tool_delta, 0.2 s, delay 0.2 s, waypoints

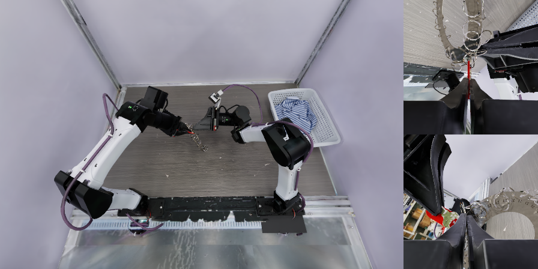R -42 641 404, -99 -16 -5, -16 83 54, 3. L -75 610 367, 47 83 31, 49 -53 69, 3. Camera 856, -2 87 49, 100 3 0

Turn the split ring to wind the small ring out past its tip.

R497496499498495498497 L511507483498501547497
